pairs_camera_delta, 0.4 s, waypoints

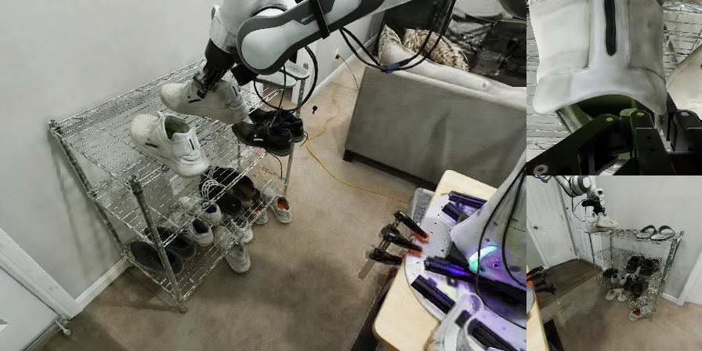R -161 -227 769, -47 46 75, -47 59 -66, 13. Camera 661, 4 -71 -70

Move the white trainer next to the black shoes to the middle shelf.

position x=+173 y=+29 z=-85 rotation rx=-8.6 ry=+8.6 rz=-7.6 grip=-12
